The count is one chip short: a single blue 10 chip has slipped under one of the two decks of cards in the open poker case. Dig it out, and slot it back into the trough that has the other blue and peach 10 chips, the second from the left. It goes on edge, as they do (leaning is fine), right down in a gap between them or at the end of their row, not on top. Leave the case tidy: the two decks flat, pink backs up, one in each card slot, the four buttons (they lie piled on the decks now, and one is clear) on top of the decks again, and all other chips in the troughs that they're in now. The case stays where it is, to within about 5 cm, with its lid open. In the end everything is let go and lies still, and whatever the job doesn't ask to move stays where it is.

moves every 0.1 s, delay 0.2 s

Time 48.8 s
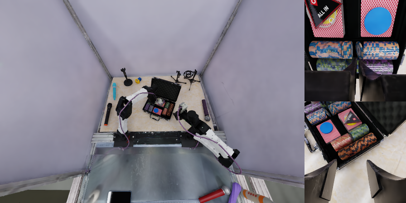C561 R542708345447537576582499557056 L490726375529595493459506409012

L491473493
L494488497
L498495500
L500495502
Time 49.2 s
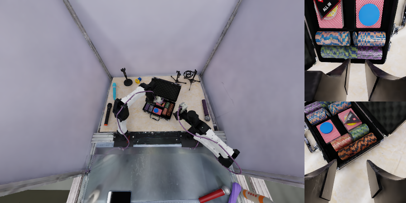C561 R542708345447537576582499557056 L487716371529595492459506409029

L501494503
L501494504
L502495503
L502498501
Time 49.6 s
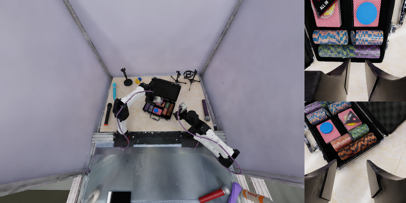C561 R542708345447537576582499557056 L487715372530595493459506409029

hold
L502501499
L502501499
hold
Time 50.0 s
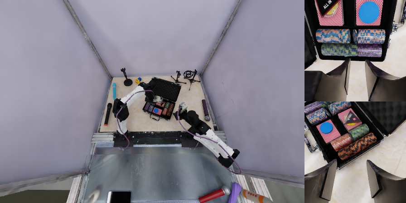C561 R542708345447537576582499557056 L487715372530595493459506409029

hold
hold
hold
hold
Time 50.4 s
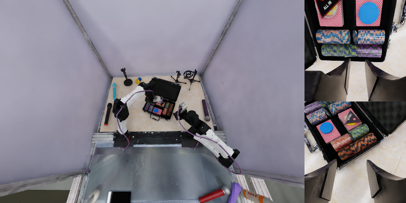C561 R542708345447537576582499557056 L487715372530595493458506409029

hold
hold
hold
hold
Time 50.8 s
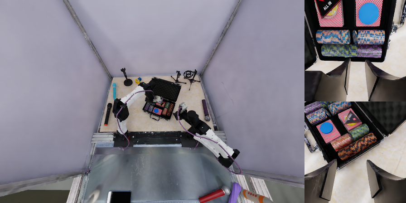C561 R542708345447537576582499557056 L487715372530595493458506409029

hold
hold
hold
hold
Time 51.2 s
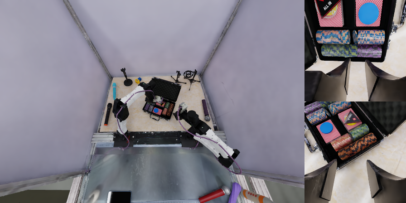C561 R542708345447537576582499557056 L487715372530595493458506409029

done
